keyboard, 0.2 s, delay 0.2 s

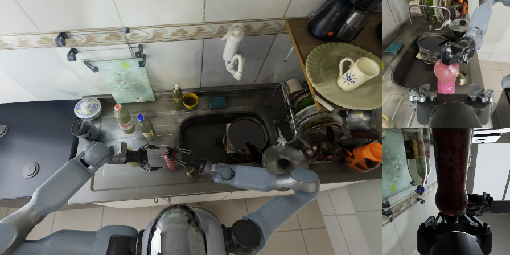R -118 872 291, -89 -34 29, -31 0 -95, 29. L -152 923 273, 75 65 13, 18 0 -98, 95. Camera 1266, -1 90 43, 100 1 0

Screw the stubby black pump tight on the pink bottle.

R> x13 L> a7 r3 s1
